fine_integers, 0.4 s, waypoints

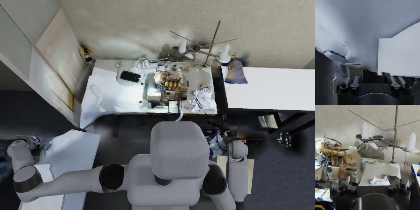R 419 -327 324, 92 25 -29, 26 -96 0, 88. L 165 877 78, 0 27 -96, -100 -6 -1, 44. Camera -88 24 1335, 48 0 -88, 0 -100 0
41916,-32711,32424,-23798,-3175,-17699,8780,16535,87708,7772,-21316,20113,2773,4373

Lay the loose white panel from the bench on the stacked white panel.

41915,-32711,32424,-23798,-3175,-17699,8780,14338,88518,2372,-21730,20533,2295,3803
